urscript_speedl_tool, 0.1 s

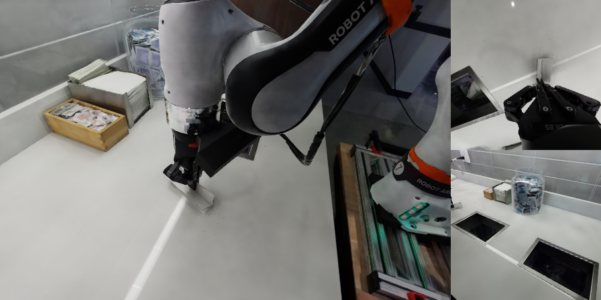R -31 383 309, 1 100 0, -65 1 -76, 3. Camera 410, 7 67 74, 99 -11 0

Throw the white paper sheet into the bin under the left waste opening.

speedl(in_tool([0.001, 0.000, -0.055, 0.00, 0.00, 0.00]), a=5)
rq_move(255)
